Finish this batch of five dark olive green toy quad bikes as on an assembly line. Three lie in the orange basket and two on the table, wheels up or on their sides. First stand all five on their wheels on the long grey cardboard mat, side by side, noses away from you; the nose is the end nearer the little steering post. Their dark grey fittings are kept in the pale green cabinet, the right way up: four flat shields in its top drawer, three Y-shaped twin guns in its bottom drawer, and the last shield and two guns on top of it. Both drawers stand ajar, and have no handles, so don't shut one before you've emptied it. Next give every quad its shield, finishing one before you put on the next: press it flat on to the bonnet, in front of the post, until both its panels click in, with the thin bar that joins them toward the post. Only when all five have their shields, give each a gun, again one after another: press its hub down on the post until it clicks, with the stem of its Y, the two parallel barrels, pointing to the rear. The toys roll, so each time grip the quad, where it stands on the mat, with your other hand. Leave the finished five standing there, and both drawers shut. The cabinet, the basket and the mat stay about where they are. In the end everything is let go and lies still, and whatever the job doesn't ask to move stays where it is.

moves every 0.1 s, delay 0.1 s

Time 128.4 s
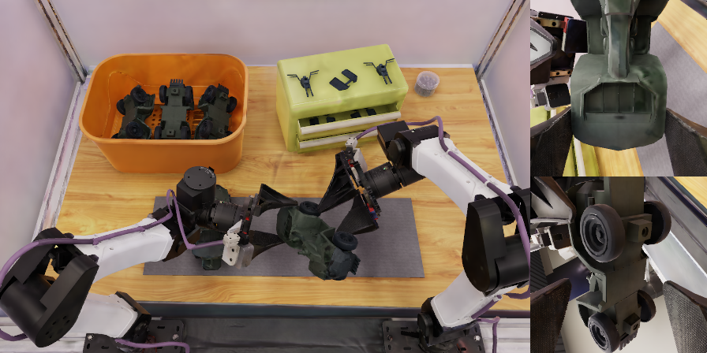C559 R531692343410536475541589481084 L515699344597513480478579443078

R534491517509501489500 L499499500496494500490
R536494520512503485500 L497499501491487501490
R536498517513502482500 L495500501487481501490
R534501514513502480500 L494501505484476501490
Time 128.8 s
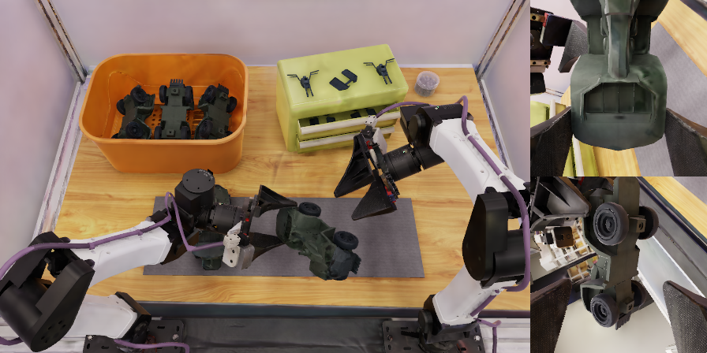C559 R540688351413547484549587493084 L514698342598513485481577439078

R534500513515501479500 L494502510482473502490
R534500512516501478500 L493503513481471502490
R534500510517501478500 L492503514481470502490
R534500510517501477500 L490507514479469503490
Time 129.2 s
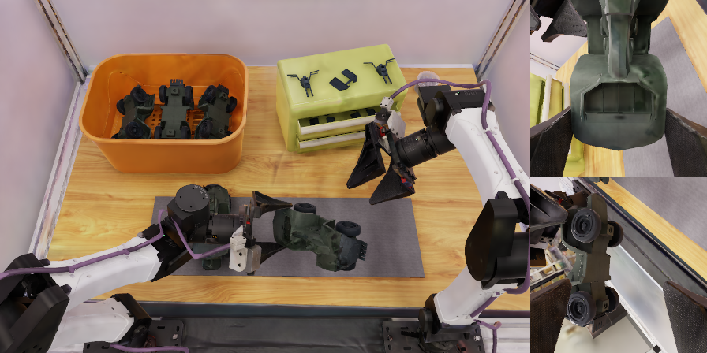C559 R547687357423563495563577508084 L513696342599512503494568427078

R534501510517501477500 L489510514479469503490
R534502511517501477500 L488512515478469503490
R535502512517501477500 L488512515479469503490
R536502514519501477500 L487511515479468503490
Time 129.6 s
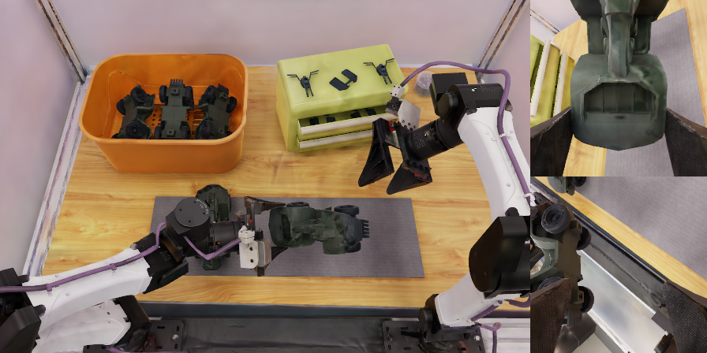C559 R553686359434575504574564518084 L511697342597516520507557418078

R537500518520501476500 L487507515480468502490
R538500520521502476500 L487501516481467501490
R539498522522502476500 L489493517483467500490
R539498523523502477500 L490488517484467498490
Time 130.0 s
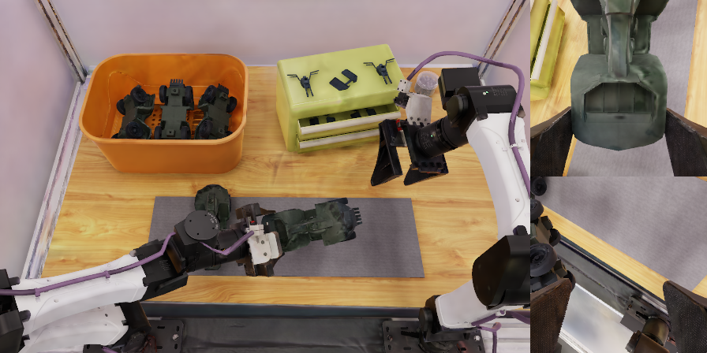C559 R562686362451585520585543530084 L508702341587530540526540412078

R540497525523503477500 L489487517485467498490
R541497527522504477500 L488490516484467498490
R543499528521505477500 L488492515484467499490
R544500530521506478500 L489495514484467499490
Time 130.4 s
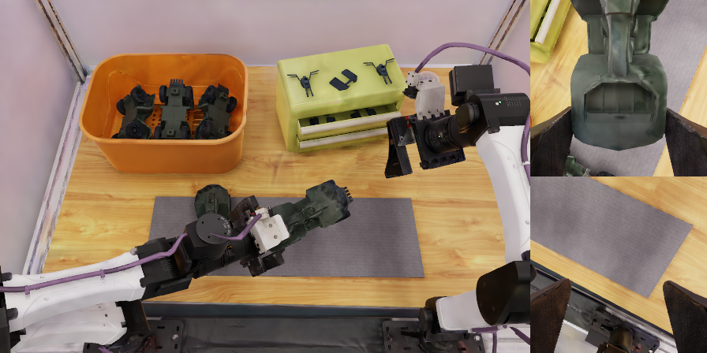C559 R570683368466586539591519537084 L506700342575538554546529416078

R536502524516505483500 L489498513484467500490
R526501518511505488500 L488499512484467500490
R518501513506504492500 L487498511484467500490
R514504509503504495500 L487498511485468500490
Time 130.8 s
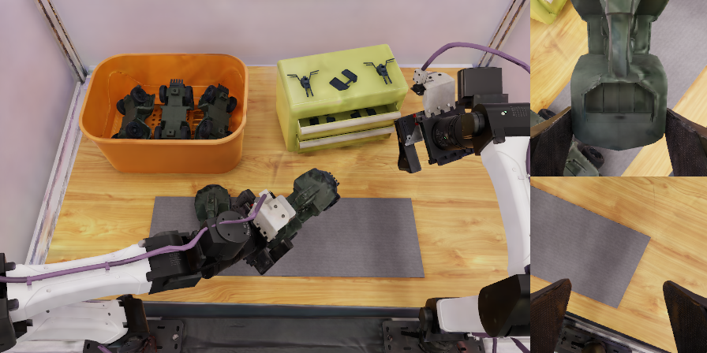C559 R576682372476583550593505536084 L504700343559549564565517426078

R512505506502503496500 L487499510485468500490
R511505506502503496500 L487500509486468501490
R509504504501503497500 L487501508486468502490
R506502503 L486501507486468502490
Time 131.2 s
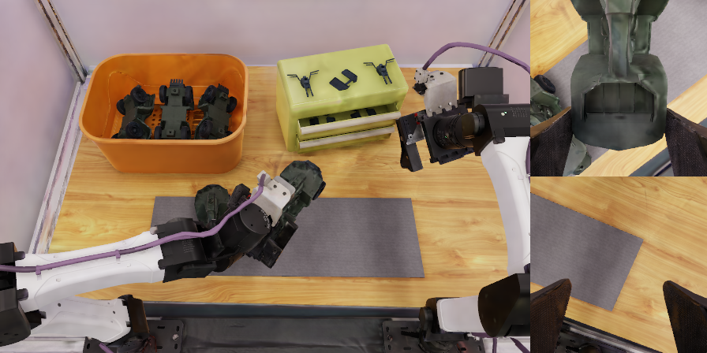C559 R577683373478583551594502535084 L502699344545559567579508440078

R503501502 L485501507487468503490
L484502507487468503490
L483502508487468504490
L482503508488469504490
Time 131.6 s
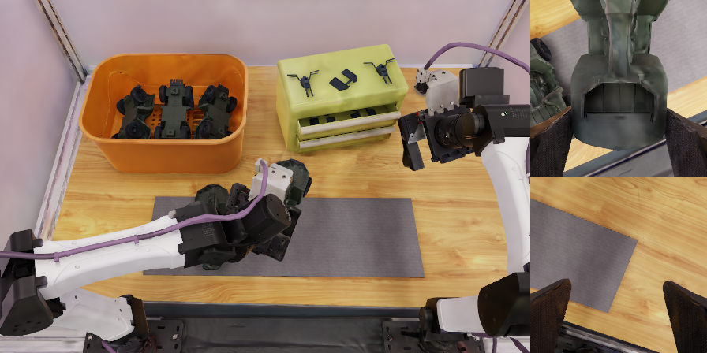C559 R579683374480583552594501534084 L501699342527573563592500461078

L481504509488469505490
L482506507488470505490
L486510505490476505490
L488514504493482504490
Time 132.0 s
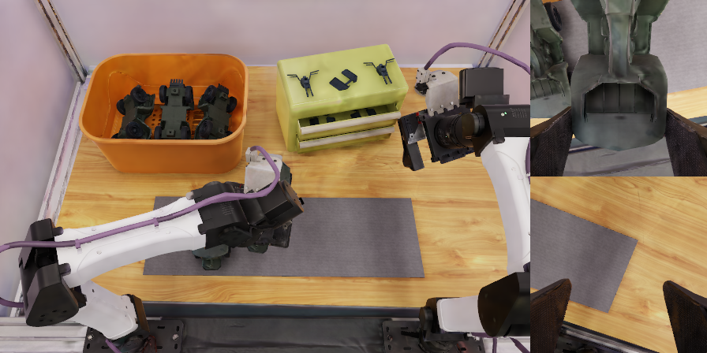C559 R579683374480583552594501534084 L498700344510581558599499485078

L489515503496487504490
L492513505498490503490
L493514506499491504490
L492517506499492505490
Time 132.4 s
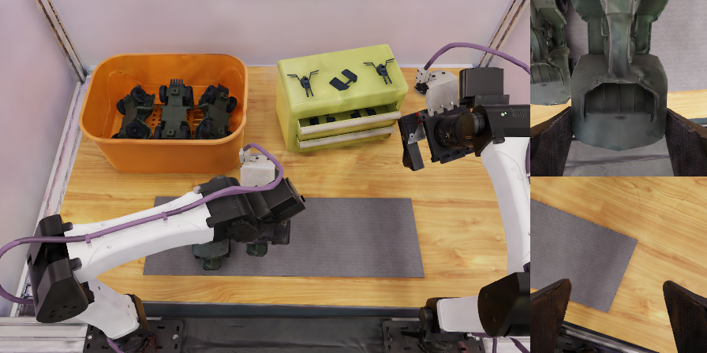C559 R579683374480583552594501534084 L497702343506584554600497492078

L492518506499492505490
L491516506500493506490
L492514507501494506490
L492512507501495506490
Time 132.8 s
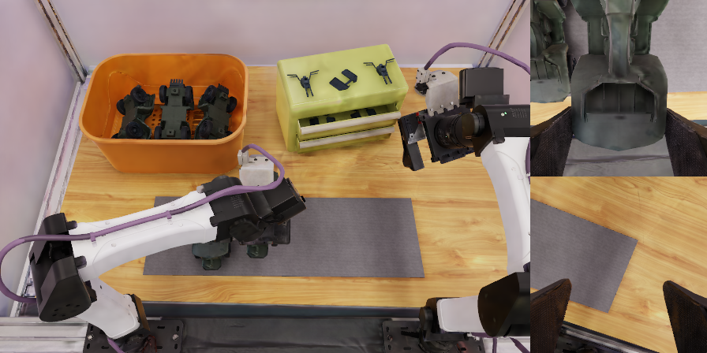C559 R579683374480583552594501534084 L497703343505585553600497495078

L492511507502496505490
L492511507502496505490
L492510507502496505490
L494508507502496505490
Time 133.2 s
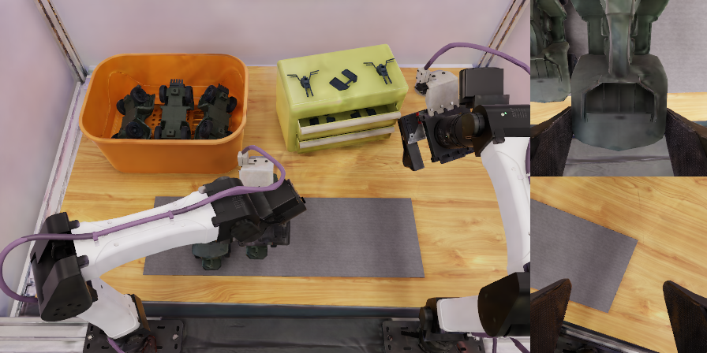C559 R579683374480583552594501534084 L496705342503585552600499496078

L495504507503497504490
L496501506503498503490
L496498504503499501490
L497498503
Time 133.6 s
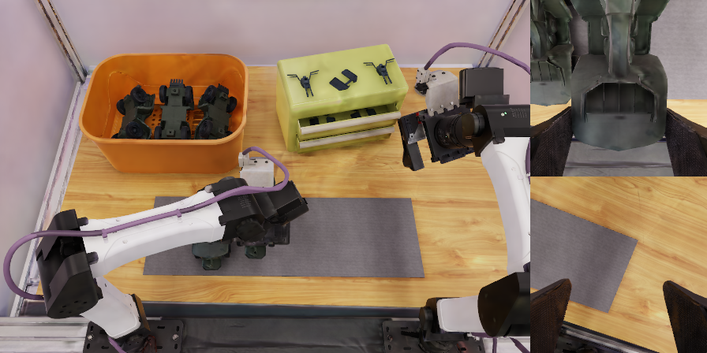C559 R579683374480583552594501534084 L496707344500585553600502498078

L498499501
L500498500
L500498500
L501498499
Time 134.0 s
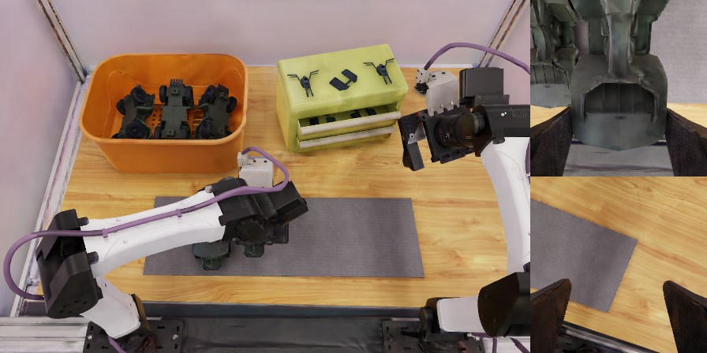C559 R579683374480583552594501534084 L495707344498584554600503499078

L501498499
L501498499
L501498499
L500498499
L500498500
L501498500
L501498500
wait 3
L500508499499499500490
L500518499
L500517499
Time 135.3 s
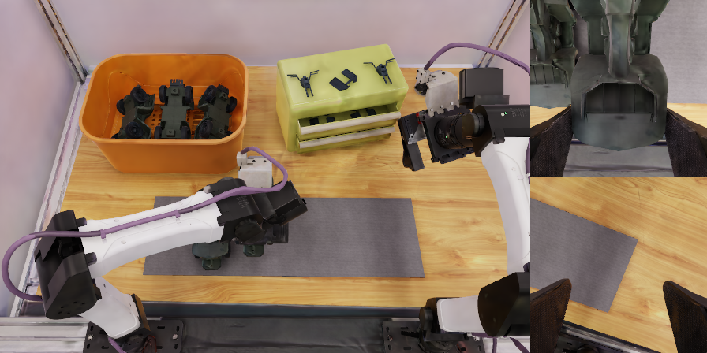C559 R579683374480583552594501534084 L495708344499584554600502499078

L500512499
L503504500
L503502500
L501502500
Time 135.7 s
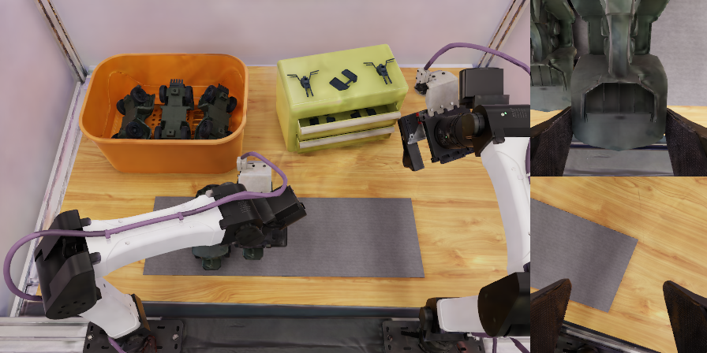C559 R579683374480583552594501534084 L495710344499584554600502499078

L500502499
L500503499
L500503499
L500515499
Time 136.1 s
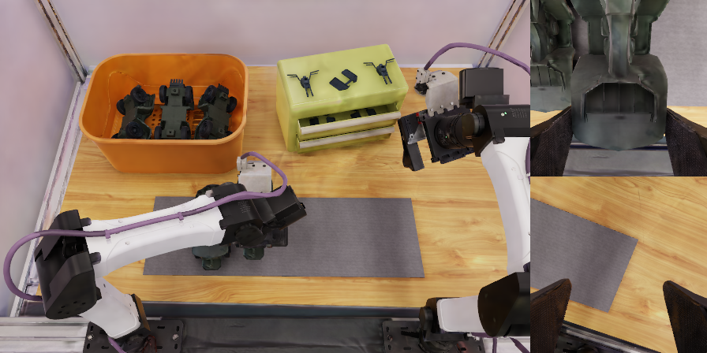C559 R579683374480583552594501534084 L495710344498584554600502500078

L500526499500499500490
L500536499
L503538500
L507534502
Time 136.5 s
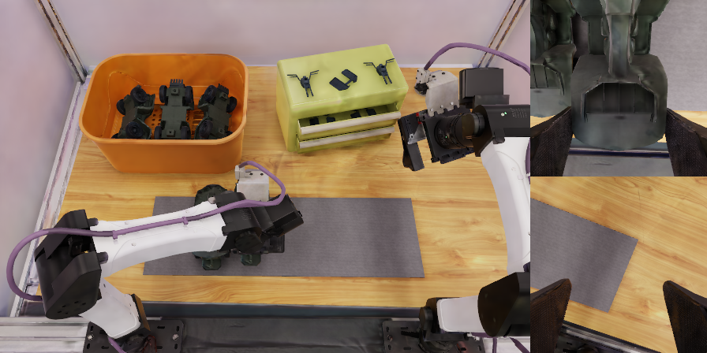C559 R579683374480583552594501534084 L493718343497584553600504500078

L508533503
L508524503
L507515503
L507506503
